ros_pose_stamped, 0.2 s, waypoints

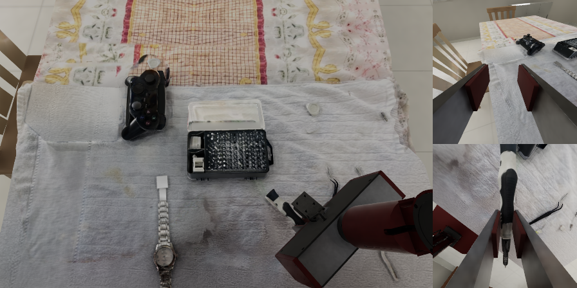R 431 -197 103, 12 12 -99, 66 -75 -1, 14. L 443 324 146, 86 -23 -46, -28 -96 -5, 36. Camera 363 -60 624, 38 1 -92, 0 -100 -1
right_pose: {position: {x: 0.4312, y: -0.1972, z: 0.1029}, orientation: {x: -0.931, y: -0.354, z: -0.079, w: 0.033}}
right_gripper: {position: 0.0139}
left_pose: {position: {x: 0.4428, y: 0.3236, z: 0.1464}, orientation: {x: 0.843, y: -0.135, z: 0.518, w: 0.052}}
left_gripper: {position: 0.0364}

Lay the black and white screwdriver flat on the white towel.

right_pose: {position: {x: 0.4317, y: -0.1579, z: 0.1120}, orientation: {x: -0.857, y: -0.507, z: -0.075, w: 0.045}}
right_gripper: {position: 0.0000}
left_pose: {position: {x: 0.4277, y: 0.2559, z: 0.1532}, orientation: {x: 0.844, y: -0.218, z: 0.482, w: 0.092}}
left_gripper: {position: 0.0349}
